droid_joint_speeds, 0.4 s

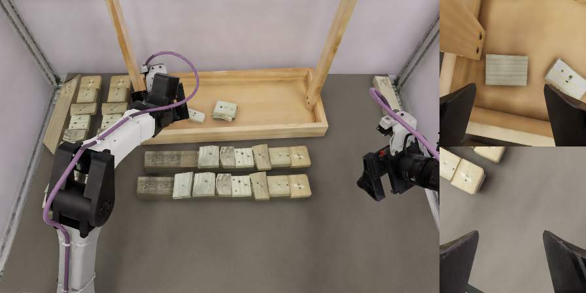R joints -18 73 65 -48 -31 -39, 312 -332 197, 60 35 -72, 51 -86 0, 80. L joints -17 131 101 -16 -24 -23, 568 184 66, 72 19 -67, 26 -97 1, 87. Camera -20 6 875, 51 1 -86, 1 -100 -1

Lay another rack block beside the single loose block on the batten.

[0.00, 0.00, 0.00, 0.00, 0.00, 0.00, 0.09, 0.05, 0.08, -0.06, 0.27, 0.03, 0.12, 0.00]
